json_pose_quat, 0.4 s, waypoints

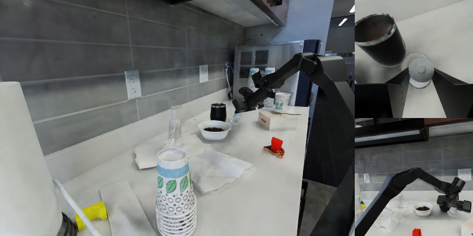R 512 -318 78, 74 -9 -67, -19 -98 -8, 31. Camera 48 534 342, 71 -64 -29, -68 -74 -5
{"arm": {"position": [0.512, -0.318, 0.078], "rotation": [0.001, 0.907, -0.104, 0.409], "gripper": 0.031}}

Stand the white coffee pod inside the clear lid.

{"arm": {"position": [0.517, -0.320, 0.077], "rotation": [0.001, 0.906, -0.104, 0.410], "gripper": 0.025}}
